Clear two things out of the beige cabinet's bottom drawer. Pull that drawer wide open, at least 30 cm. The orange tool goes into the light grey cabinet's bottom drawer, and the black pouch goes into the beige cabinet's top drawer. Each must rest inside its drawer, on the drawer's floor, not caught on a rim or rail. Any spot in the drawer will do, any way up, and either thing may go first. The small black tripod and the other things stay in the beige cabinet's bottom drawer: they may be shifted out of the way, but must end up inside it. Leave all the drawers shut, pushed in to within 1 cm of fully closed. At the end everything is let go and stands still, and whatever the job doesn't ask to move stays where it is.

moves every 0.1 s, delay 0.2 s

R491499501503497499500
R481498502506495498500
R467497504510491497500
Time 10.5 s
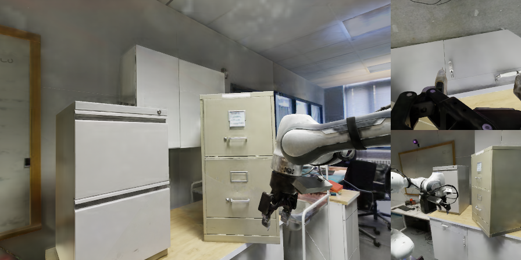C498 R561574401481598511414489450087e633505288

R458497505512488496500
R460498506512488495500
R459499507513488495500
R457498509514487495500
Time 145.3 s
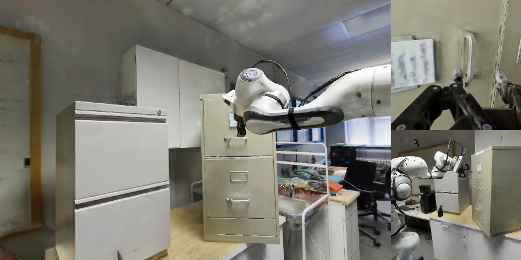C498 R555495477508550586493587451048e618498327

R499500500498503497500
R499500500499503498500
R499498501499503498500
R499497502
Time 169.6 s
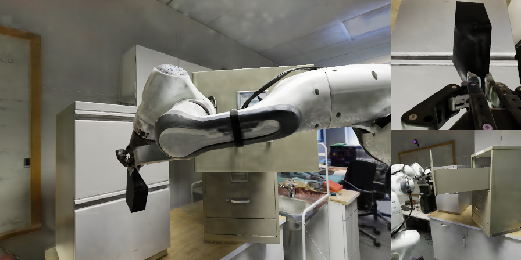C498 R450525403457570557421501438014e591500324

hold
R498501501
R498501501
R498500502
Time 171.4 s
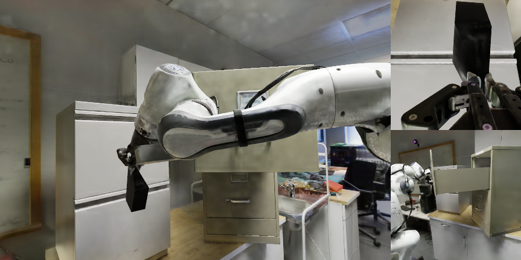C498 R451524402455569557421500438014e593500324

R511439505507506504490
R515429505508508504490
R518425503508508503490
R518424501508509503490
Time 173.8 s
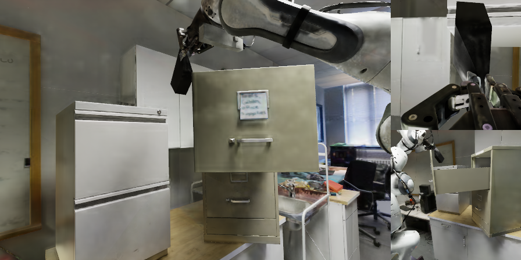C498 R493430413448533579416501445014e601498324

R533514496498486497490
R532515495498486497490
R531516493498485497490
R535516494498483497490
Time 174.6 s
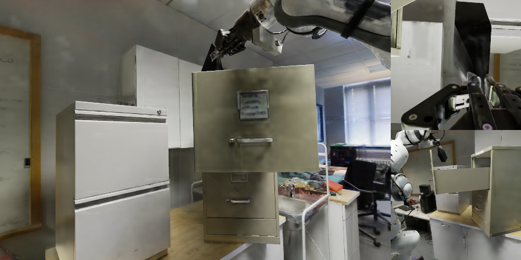C498 R519430415435536567429501430013e626498323

R529516492497485496490
R531516491497485496490
R532515490497484496490
R536515491497482496490
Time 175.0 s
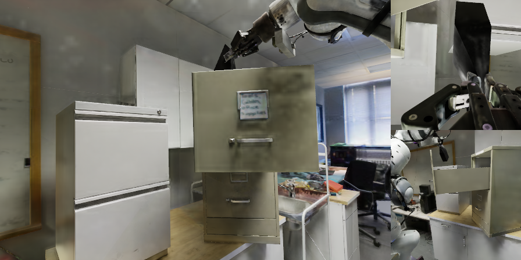C498 R532431416429537559437501423013e635501325

R527513491497485497490
R529513493497484497490
R530514494497484496490
R532514495497484495490
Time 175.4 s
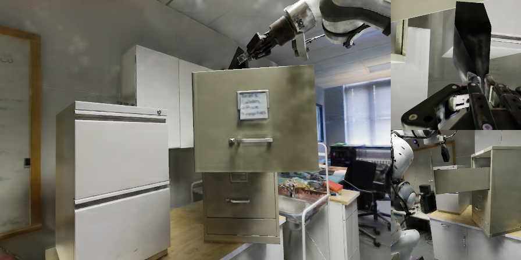C498 R542433416424539552444501417013e641503327

R533518499497484494490
R533522501497485493490
R526522501497486494490
R518528504497488492490
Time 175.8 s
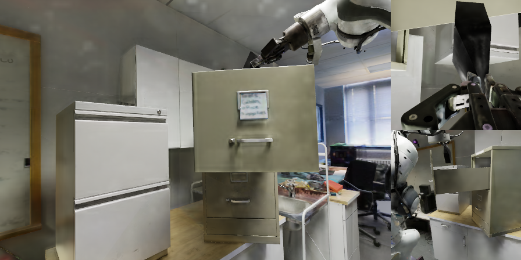C498 R554437418421544543453500412013e646506330

R511534507496490491490
R507537509496491490490
R502541509496491489490
R499544508496490488490
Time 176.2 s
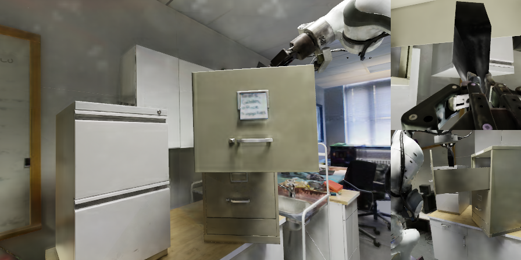C498 R562446422422551536458500409013e648507334

R497544506496490488490
R494546504496489487490
R491548503496489486490
R489545502496489486490
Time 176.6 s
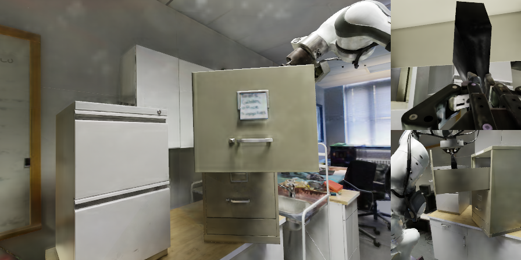C498 R564460427427561529464500407013e647508337

R487547500496488485490
R485548498497487484490
R486544497497487485490
R487545497497487485490
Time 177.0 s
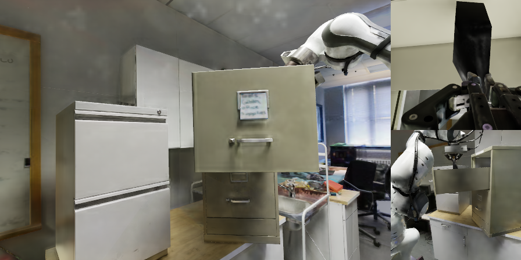C498 R563471429432570521470500405013e645508340

R487548497497486485490
R490541497497488487490
R492536496498490488490
R495531495498493489490
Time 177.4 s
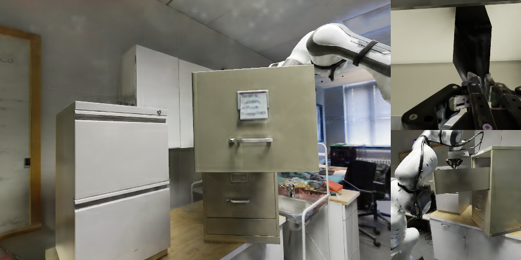C498 R559484429440579512480500402013e642508343

R498528495499494490490
R499528495499495490490
R499522495499496492490
R499516495499496494490
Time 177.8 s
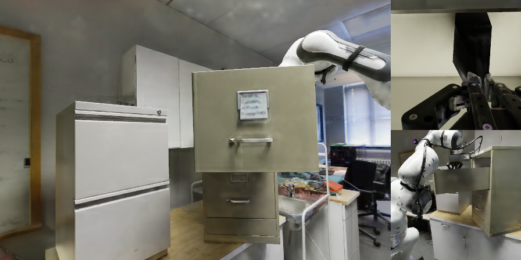C498 R558492429447584509484500401013e640507344

R500512495499496496536
R501509495499496496536
R501509495499496496534
R501509495499496496525
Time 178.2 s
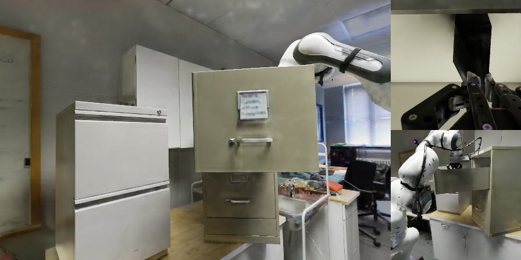C498 R557494429449586508484500401018e640507344

R500507496499497497516
R499505497500498498507
R498502498
R499501498
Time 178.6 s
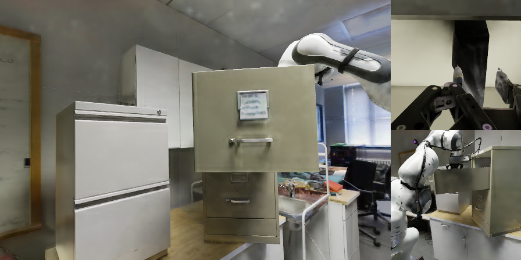C498 R558496429452587507487500401048e639507344

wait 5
R500490500500500504500
R500479500500500508500
R502464499501503512500
R504452499503506516500
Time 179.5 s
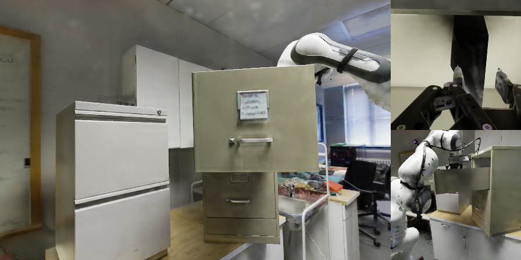C498 R558496428452588507487501401048e639507343

R507442498504509518500
R509438497503512520500
R506453497502510515500
R502470498500507510500
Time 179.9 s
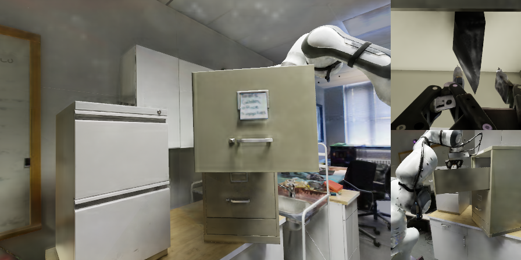C498 R560485428442581512483502401048e641507342

R497484500499505506500
R494490501499504505500
R494491501499503504500
R494492500499503504500
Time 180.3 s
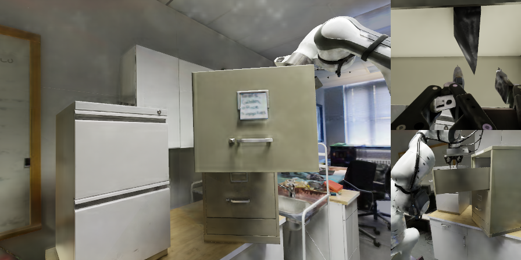C498 R562477427437576516478503402048e643507341

R495494500499502503500
R497496500
hold
hold
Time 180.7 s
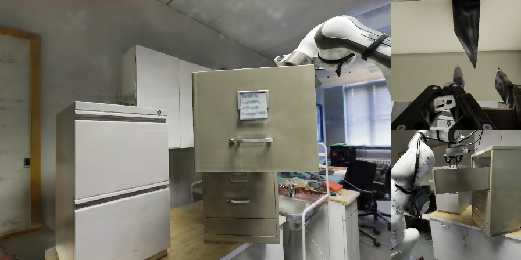C498 R561475428435574517476501403048e643507341

hold
hold
R503491499501502503500
R505481499502504506500
R508463496503507511500
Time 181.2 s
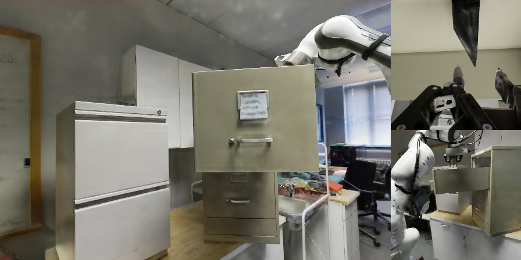C498 R561475428435574517475501403048e643507340

R511449493504509515500
R507440487504508517500
R503435482505506518500
R493437478505506516500
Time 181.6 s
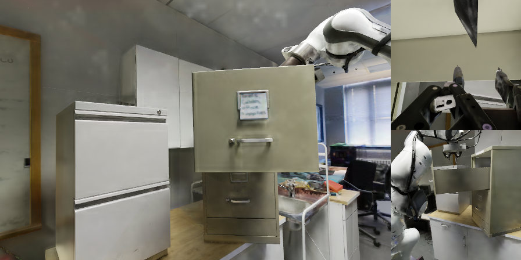C498 R562461426427563526467501406048e645507338

R486440477505506514500
R475451477504509510500
R467461478503513507500
R460475483502517503500
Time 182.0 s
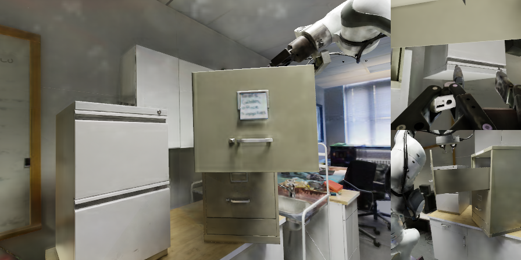C498 R560444420419549532463500407048e646507334

R457486488502520499500
R463494494502519497500
R464499496501520497500
R466500495501520497500
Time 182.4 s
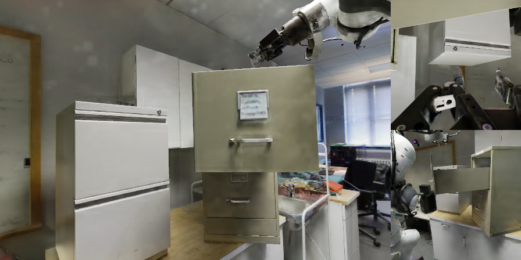C498 R547434412421544542452498412048e642504328

R469500495501519497500
R469501490501520497500
R469502488501521498500
R472502487502520498500
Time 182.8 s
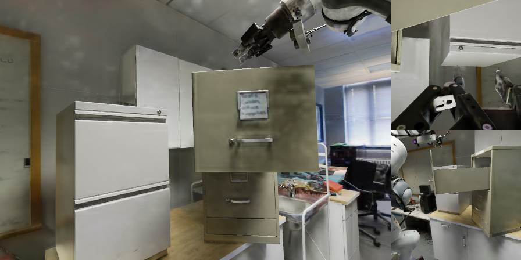C498 R535434407430545555438498422048e636501322

R474503484502519498485
R476505481502519498485
R479506480502518499488
R482509475502518498485
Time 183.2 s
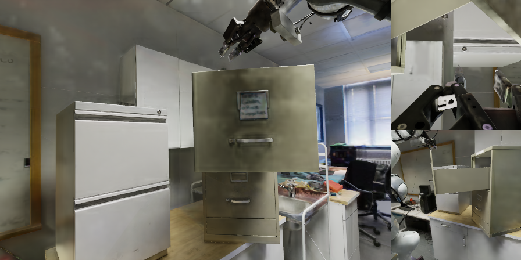C498 R524435401440546566425498433040e629499317

R485512472501518498487
R488513470501518498490
R491519472501518498488
R493524474501519498489
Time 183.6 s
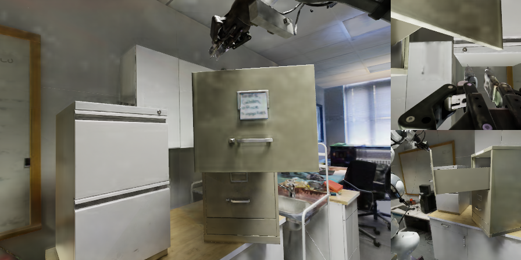C498 R515437391450545574416498445020e624498313

R498523481501516498491
R503529487500515498500
R509535492500515498500
R513533496500514498500
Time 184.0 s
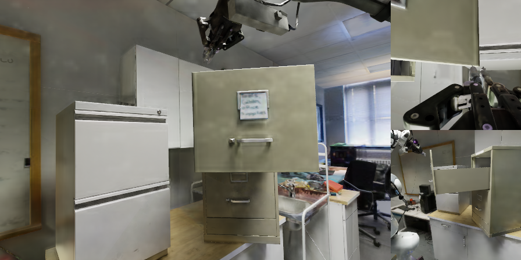C498 R509445382461545580410498457009e621498310

R518537499500513497500
R522540501499512497500
R526543502499511497500
R524531502500509497500
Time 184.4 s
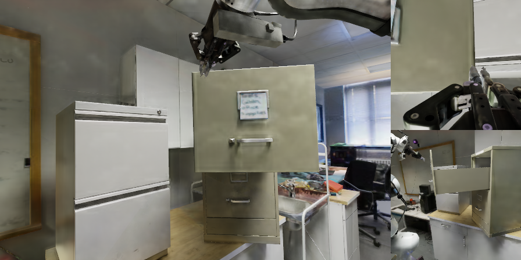C498 R507456380469548582406498466009e622498308

R524528505501508497500
R523524507501507498500
R522523509502507498500
R519520509502506498500
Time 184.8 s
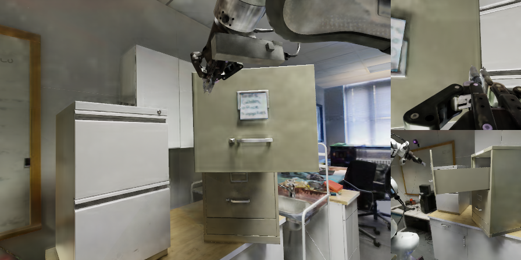C498 R510467380475551583404498472009e626499306

R517515511502504498500
R515509512503503499500
R513505512503502499500
R511503512503501500500
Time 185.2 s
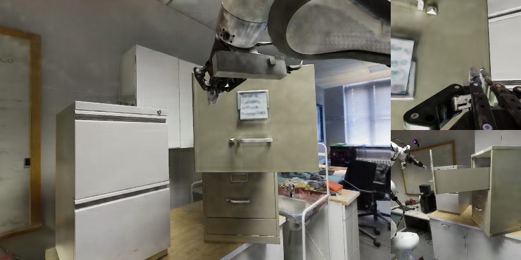C498 R513474382480552583403499477009e629499305

R510502511504501500500
R510502511503501500500
R510502511503501499500
R510499509503501499500
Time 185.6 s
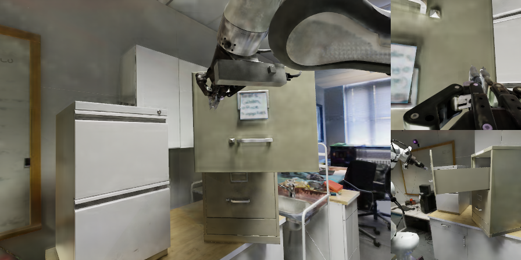C498 R514476384480552583403499477009e630500305

R508497507503501499500
R508496505504501499500
R507495504504501499500
R507494504504501500500
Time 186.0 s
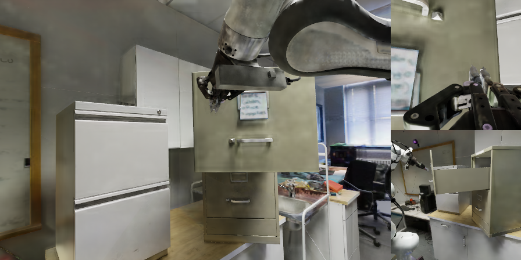C498 R514478385480552583403499477009e631500304

R507494504503501500500
R506495503
R505497503
R502499502
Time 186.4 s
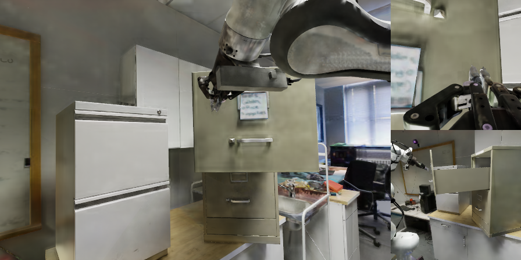C498 R516477386481550584403500478009e632500304

R501500502
R499500501
R499500502
R500500504
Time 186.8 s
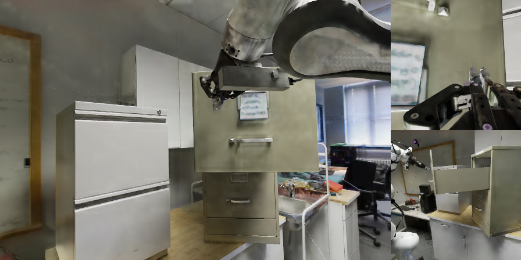C498 R516477386481550585402500478009e633500304

R500500508
R501500511
R501500513
R501500513
R501500514
R502500517
